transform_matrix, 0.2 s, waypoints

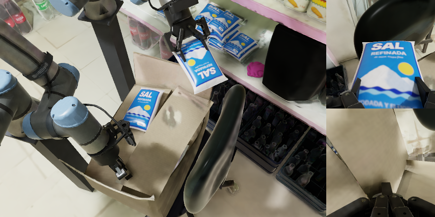R 439 -394 379, 35 -9 -93, 72 -61 33, 0. L 545 -19 541, 56 -53 -64, -70 -72 -1, 73. Camera 714 -615 1222, -25 48 -84, 94 33 -9
right matrix: 0.598 0.719 0.355 0.439 0.787 -0.610 -0.088 -0.394 0.153 0.332 -0.931 0.379; gripper: 0.000
left matrix: 0.452 -0.698 0.555 0.545 -0.451 -0.716 -0.533 -0.019 0.770 -0.009 -0.638 0.541; gripper: 0.073

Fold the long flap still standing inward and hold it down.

right matrix: 0.598 0.721 0.350 0.437 0.788 -0.610 -0.089 -0.395 0.149 0.329 -0.933 0.378
left matrix: 0.358 -0.870 0.340 0.547 -0.573 -0.492 -0.655 -0.093 0.737 0.039 -0.675 0.528; gripper: 0.038
